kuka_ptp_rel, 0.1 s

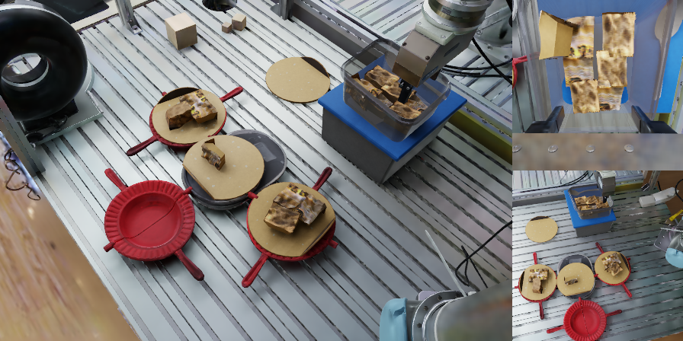R joints -42 -99 101 -92 -90 -43, 382 -196 205, 0 -1 -100, 3 -100 1, 79. Camera 141 399 729, 44 -39 -81, -65 -76 2

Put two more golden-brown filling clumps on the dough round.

PTP_REL {A1 -0.04, A2 -0.03, A3 0.54, A4 -0.53, A5 0.00, A6 -0.04}
GRIP(79.8)
